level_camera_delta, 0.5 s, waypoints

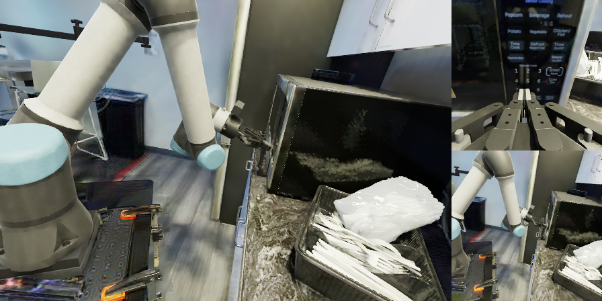R 166 245 612, 92 34 -17, -18 -1 -98, 1. Camera 382, 5 41 91, 99 -12 0

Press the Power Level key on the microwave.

R501512506501499501499
